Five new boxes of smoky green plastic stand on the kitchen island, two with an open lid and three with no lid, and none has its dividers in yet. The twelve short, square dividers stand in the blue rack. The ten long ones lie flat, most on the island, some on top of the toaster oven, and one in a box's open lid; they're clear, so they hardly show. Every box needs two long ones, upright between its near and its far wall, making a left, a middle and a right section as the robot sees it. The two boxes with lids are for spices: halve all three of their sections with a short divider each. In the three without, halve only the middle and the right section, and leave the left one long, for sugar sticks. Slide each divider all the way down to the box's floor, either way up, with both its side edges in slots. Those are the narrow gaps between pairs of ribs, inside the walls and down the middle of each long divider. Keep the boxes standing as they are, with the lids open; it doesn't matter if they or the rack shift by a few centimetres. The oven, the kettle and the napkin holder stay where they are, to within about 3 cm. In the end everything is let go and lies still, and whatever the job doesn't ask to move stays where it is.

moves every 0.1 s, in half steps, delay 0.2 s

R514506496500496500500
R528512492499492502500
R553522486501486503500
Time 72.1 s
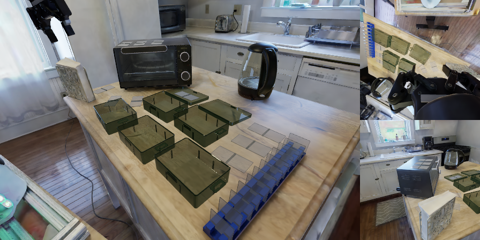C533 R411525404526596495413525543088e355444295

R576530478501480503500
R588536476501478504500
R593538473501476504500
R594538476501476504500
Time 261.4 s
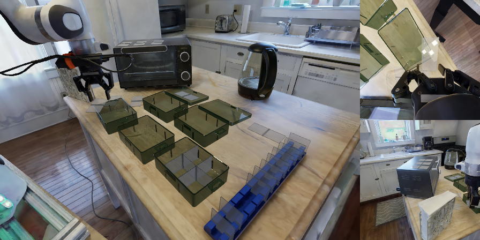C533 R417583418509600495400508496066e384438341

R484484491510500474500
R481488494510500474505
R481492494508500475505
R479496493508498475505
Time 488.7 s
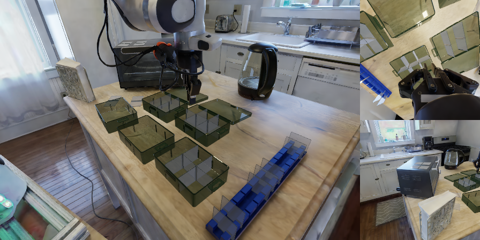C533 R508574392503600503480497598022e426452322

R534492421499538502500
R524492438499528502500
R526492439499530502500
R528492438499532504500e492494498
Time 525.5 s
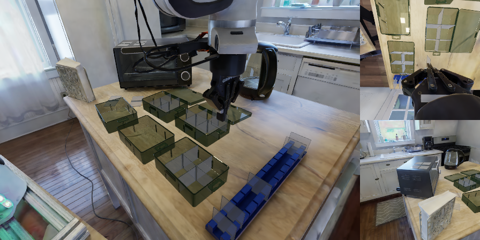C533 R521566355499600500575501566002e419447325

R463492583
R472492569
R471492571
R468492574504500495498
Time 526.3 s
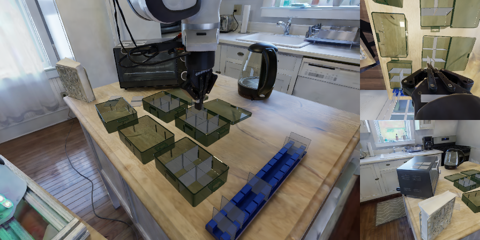C533 R508569375500600500575500566002e414445330

R465492583
R473490571e486496525
R472492573e486496525
R472492575501498496498
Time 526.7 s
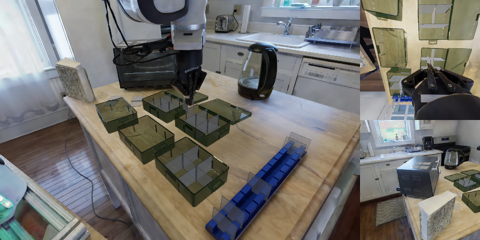C533 R502570385500600500575500566002e413444332

R471494577
R477494566
R482496557
R488496549
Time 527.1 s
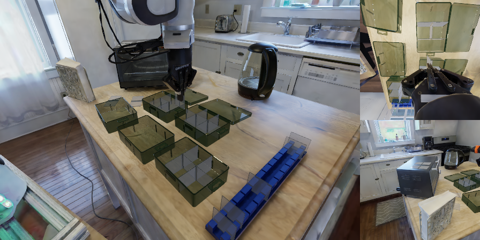C533 R496571395500600500574500567002e412444335

R494498544
R497498541
R500498538
R503498537
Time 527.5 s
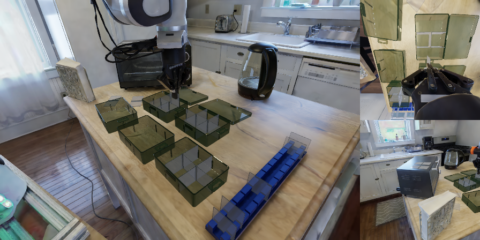C533 R492572399500600500575500567002e411444337

R504500535
R506500533
R506502533
R509502532
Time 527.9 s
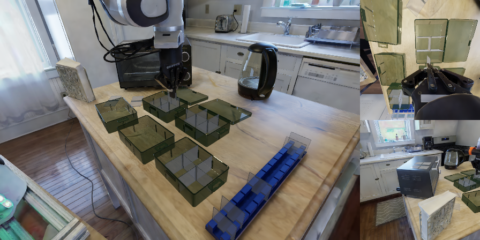C533 R490572402500600500575500566002e411444338

R512500529
R515498524
R516498522
R517496520
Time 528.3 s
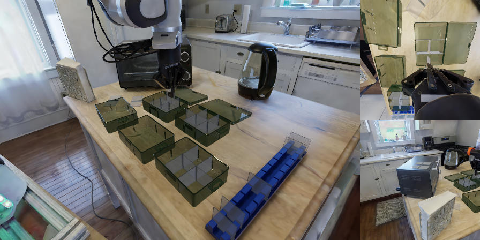C533 R489573403500600501575500566002e411445338

R517496520
R515496519
R513498517
R511498512
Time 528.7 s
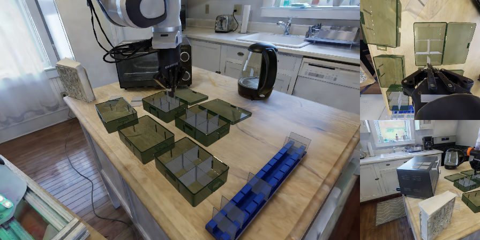C533 R490573405501600500574499567002e411445339

R506500506
hold
hold
R499498497
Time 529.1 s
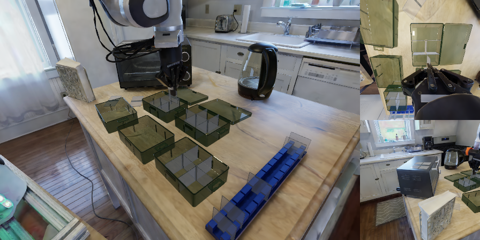C533 R491573406502600501574498567002e412445339

R497498495
R497498495
R497498495
R497498495
R497498495
R497498495
R497498497
R499498497
R499496497
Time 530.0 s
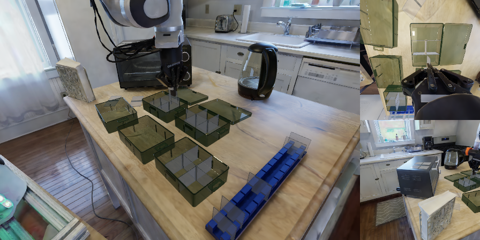C533 R491573406501600501574498567002e413446339

hold
R499500497
R499502496
R499502496
R499502496
hold
R499502496
R499502496
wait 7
R501500503
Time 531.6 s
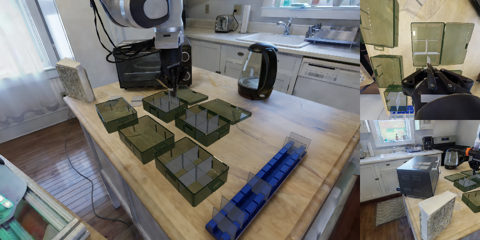C533 R491573406501600500574499567002e413446339

R501502503
hold
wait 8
R500504500501500498498
R500506500
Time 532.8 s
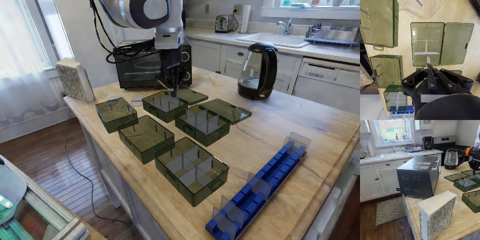C533 R491573406501600501574498567002e413446339

R500506500
hold
hold
hold
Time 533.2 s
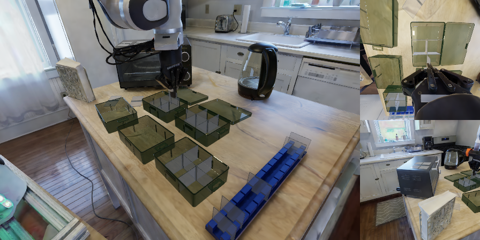C533 R491574406502600501574498567002e413446339

R499502502
R499504502
R499504502
R499504502
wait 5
R502504501
R502506501
R502504501
hold
hold
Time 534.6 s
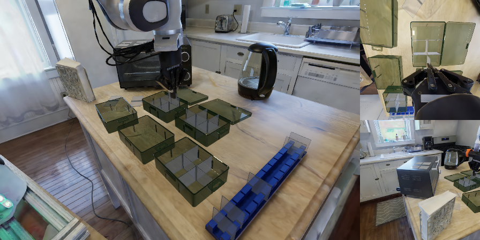C533 R491575406502600501574498567002e413446339

hold
R501500503
R499502502
R499504502
R500506500
R500506500
R500506500
R500504500
hold
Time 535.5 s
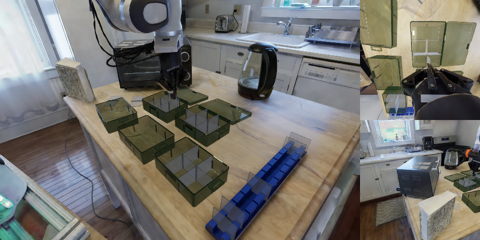C533 R491576406502600501574498567002e414446339

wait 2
R500504500
R498508499
R498510499
R498510499
R498510499
R498508499
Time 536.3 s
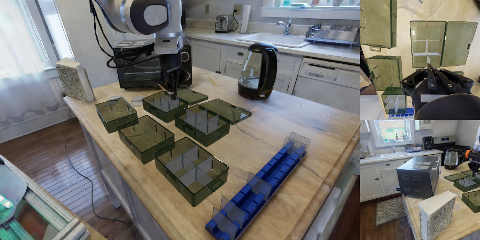C533 R491577406502600501574498567002e414447340

R498506499
hold
hold
hold
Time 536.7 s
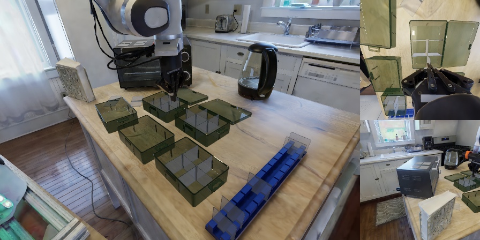C533 R491578406502600501574498567002e415447340

R499502497
R499504497
R499504497
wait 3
R500504500
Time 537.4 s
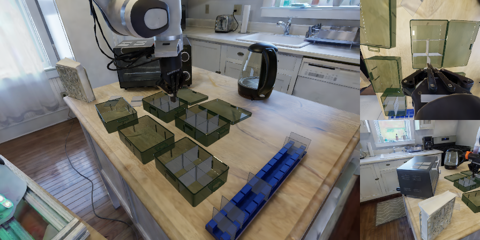C533 R491579406502600501574498567002e415447340

R500506500
R500506500
hold
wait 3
R500502500
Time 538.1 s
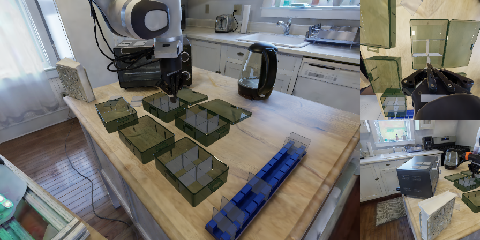C533 R491580406502600501574498567002e416447340

R500504500
R500506500
R500506500
R500506500
R500506500
R500508500
R500510500
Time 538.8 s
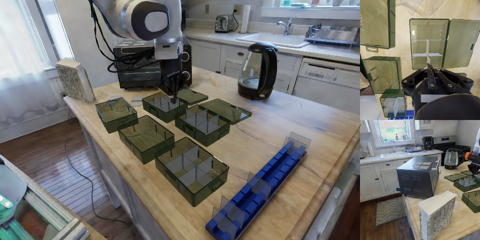C533 R491580406502600501574498567002e416448340

R500512500
R500510500
R500510500
R500508500
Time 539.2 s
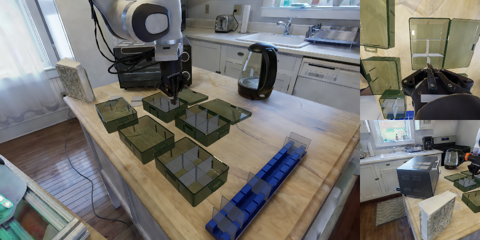C533 R491582406502600501574498567002e417448340

R500504500
hold
hold
hold
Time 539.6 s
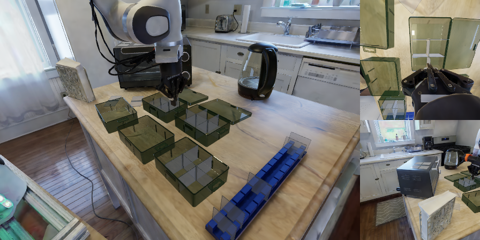C533 R491583406502600501574498567002e418449340

R500506500
R500510500
R500516500
R500520500
R500520500
R500520500
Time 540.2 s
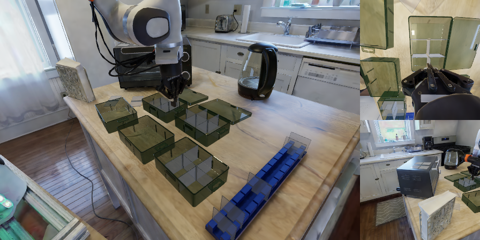C533 R491584406502600501574498567002e418449341

R500516500
R500510500
R500506500502500501520
R500502500502500501520
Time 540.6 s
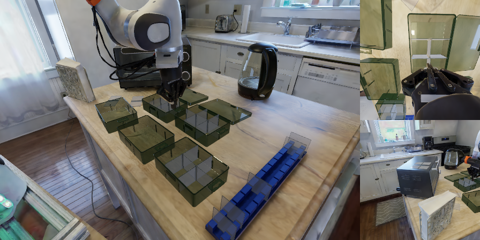C533 R491587406502600501574498567002e420450341

R500500500500500500517
R500500500500500500508
hold
hold
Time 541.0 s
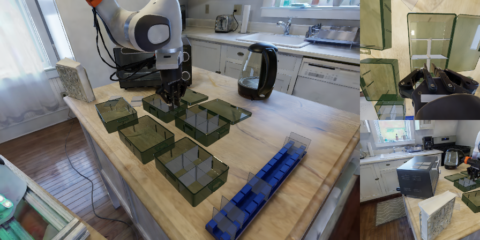C533 R491587406502600501574498567022e420450341

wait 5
R500486500
R500474500
R501440498
R503406497
R521396480
R539400462
R555430446
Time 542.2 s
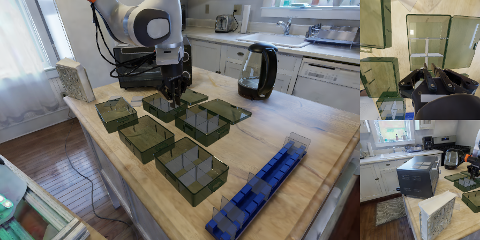C533 R493580406504600501575496566022e417448340

R563460441500498506500
R568484440499498508500
R551494458499498508500
R554500463499496508500
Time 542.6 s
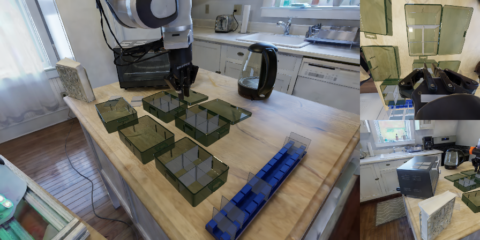C533 R503572396506600500576496565022e415446337

R560502465499496508500
R570502458500496506500
R560502463500496506500
R565502460500496506500
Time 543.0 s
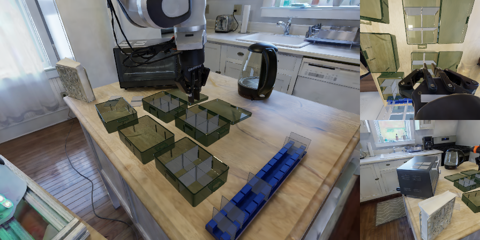C533 R511572390505600499576496565022e419448335

R568502457498494506500
R577500451498494506500
R563500461498494506500
R566502458498494506500
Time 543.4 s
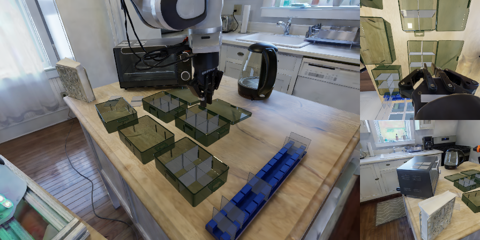C533 R520572383505600499576497564022e423451334

R570502458498494506500
R579502450498494506500e546538500
R565500460498494506500e540534500
R567502461500496506500
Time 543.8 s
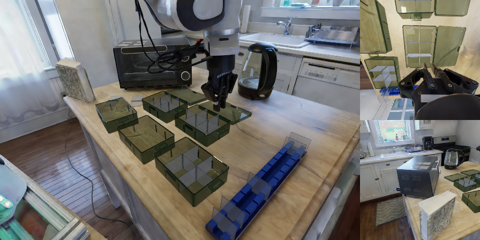C533 R530573375505600498576497564022e428454333

R568502465500496506500
R574502459500496506500
R563502468502496507500
R567502463502494507500
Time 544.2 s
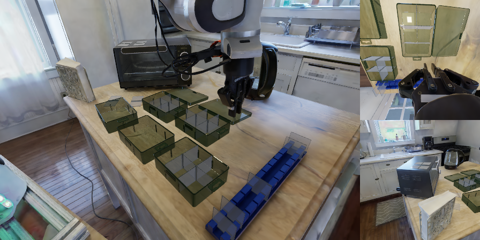C533 R539573368505600497577498564022e433458332

R570502459502494507500
R579502452501496504500
R567500463501496504500
R569502461501496504500
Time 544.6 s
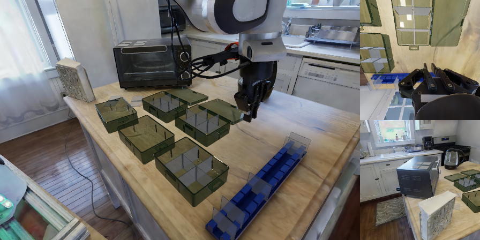C533 R549574361505600496577499564022e438464331

R572502458500494506500
R575502455501494504500
R568502459501494504500
R560504465501496504500
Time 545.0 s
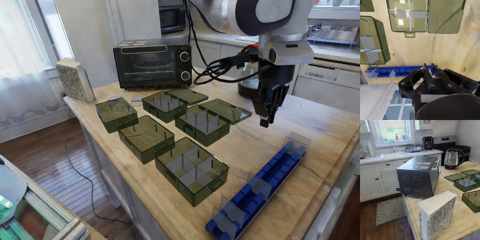C533 R558574354505600495577499564022e443470330

R552504470501496504500
R545502477501494504500
R538502479501494504500
R533500481501494504500
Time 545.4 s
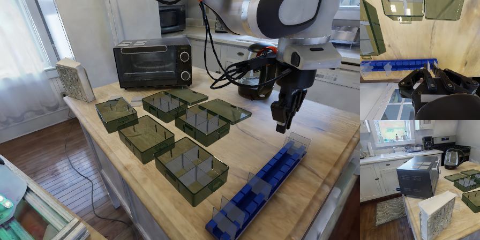C533 R565575349505600495577499564022e448476329

R528500484501496504500
R524500485503496505500
R522498484503494505500
R522498484503494505500
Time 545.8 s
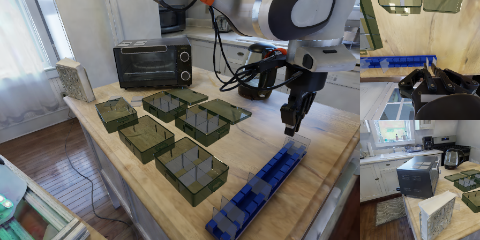C533 R569575347505600495577499563022e450481329

R519498485501494504500
R514498490501496504500
R508498494501496503500
R504496495501494503500
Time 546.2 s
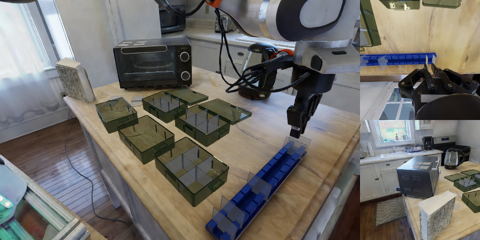C533 R571576345505600495577500564022e452484328

R503496497501494504500
R503494497501494504500
R503496497
hold
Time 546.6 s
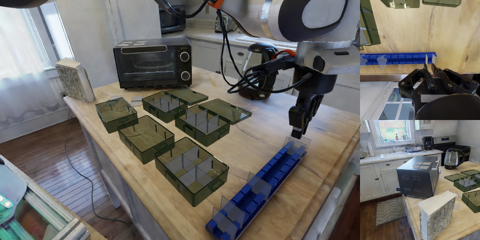C533 R572575345504600495576500565022e452486328

hold
hold
R499500504
R496498505
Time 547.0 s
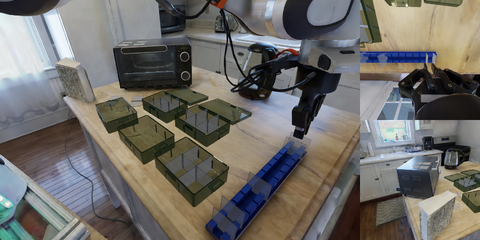C533 R572575344503600494575501566022e453487328

R496498505
R496498505
R497498503
hold
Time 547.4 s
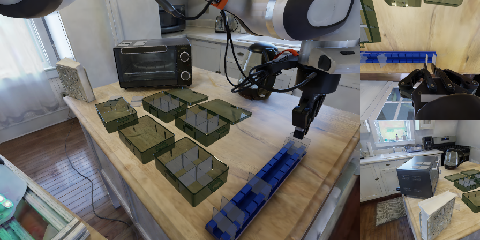C533 R572575345503600495575501566022e453487328

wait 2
R498510499
R499522497
R499532497
R499540497
R501540498
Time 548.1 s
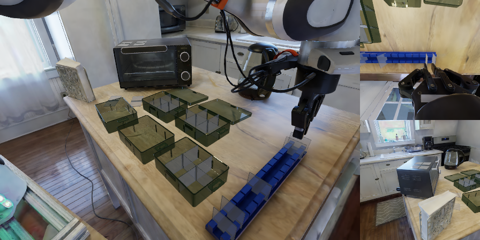C533 R572577345503600495575501566022e453488328

R504532499
R506526500
R508524501
R508524501502502494500
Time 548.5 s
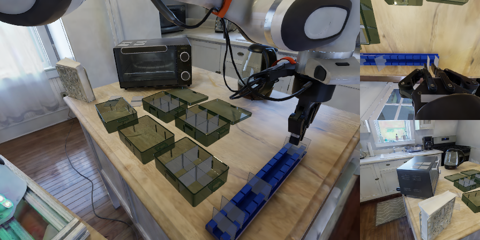C533 R571581345501600495575503566022e454490328

R508526501502502494500
R506526500
R504520499501502496492
R504516499501502496492
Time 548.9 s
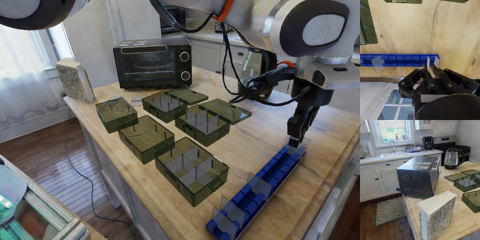C533 R571583345501600495575502566022e454491328

R506510500499502496495
R506508500
R506508500
R506508500
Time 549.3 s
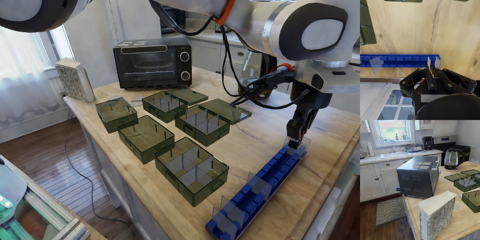C533 R571584345501600495575502566013e455491328

R504508499
R501506498
R499502496
R499500496
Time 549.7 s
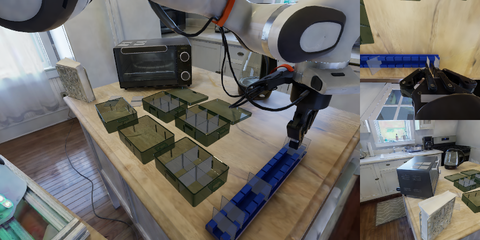C533 R572585345503600496575501566013e455491328

R500498494498500499486
R499496496500500500486
R499496497500500500490
R499496497
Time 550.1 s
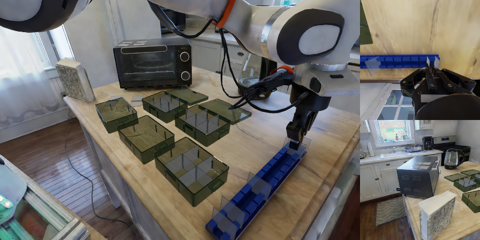C533 R572586345503600496576500565002e455491328

R498496499
R498496499
R498496499
R498496499
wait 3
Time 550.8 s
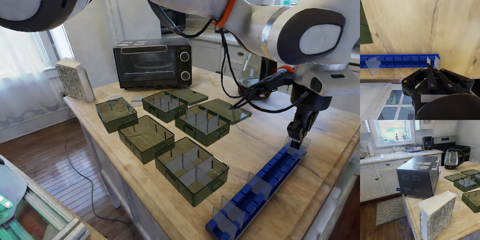C533 R572585345504600496576500565002e455491328

hold
hold
hold
R499488502
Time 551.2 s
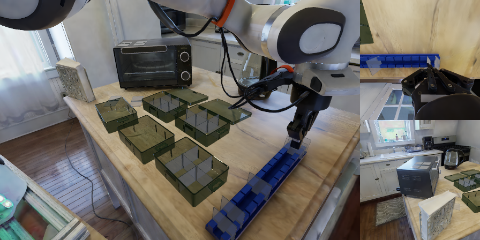C533 R572585345503600496576500565002e454490328

R499476502
R499444502
R497416501
R493390502
R492376504
R486390512501490503498
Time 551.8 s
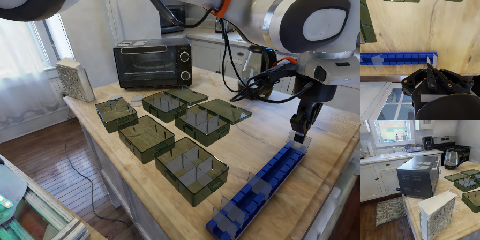C533 R573576344505600495576500565002e453486328

R478410522503482503498
R462450538503468505498
R447480548503456505498
R435500553503448505498
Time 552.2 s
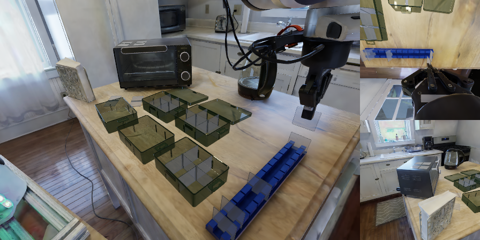C533 R571560346506600495572499569002e449479328

R431508551501444503498
R430508547501442503498
R429504544500442500498
R432502543500440500498
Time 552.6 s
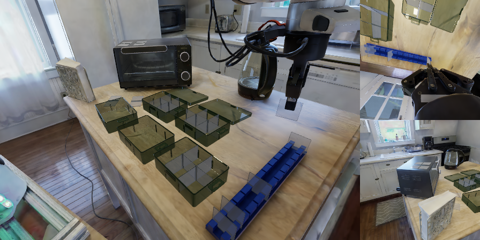C533 R563561354505600497552500585002e445472328

R434500542501440498498
R434500542501440498498
R436502542499440497498
R438502543499440497498
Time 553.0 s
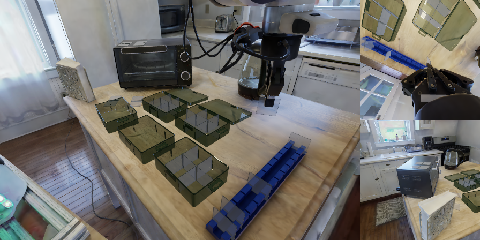C533 R553562361504600499526499596002e439464328

R440500544499442497498
R442500544501442496498
R444498543501440496498
R445498541501440496498e465468505
